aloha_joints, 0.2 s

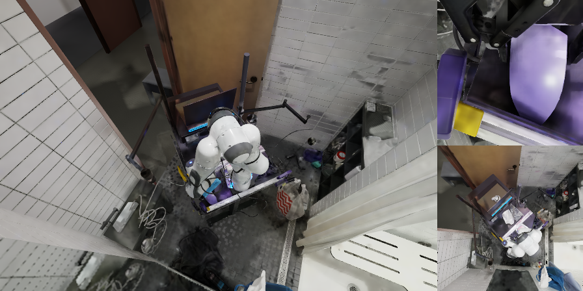R joints -52 8 -41 -170 62 153 5, 8 226 10, -32 -13 -94, 35 -94 2, 75. Camera -405 338 1276, 50 -22 -84, -42 -91 0
[-0.909, 0.137, -0.718, -2.959, 1.088, 2.672, 0.080, 0.85]

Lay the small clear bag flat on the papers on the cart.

[-0.903, 0.161, -0.710, -2.941, 1.099, 2.660, 0.065, 0.39]
